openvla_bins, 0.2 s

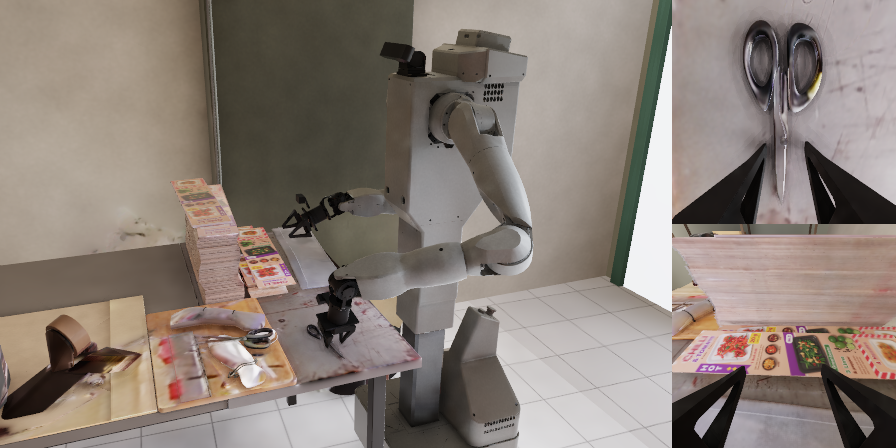R -171 23 2138, -87 47 -17, -34 -32 88, 89. L -5 332 1669, -11 83 54, 90 -15 41, 44. Camera 899, 0 -94 -34

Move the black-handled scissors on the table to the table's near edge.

128 128 128 128 128 128 252 128 128 128 128 128 128 125
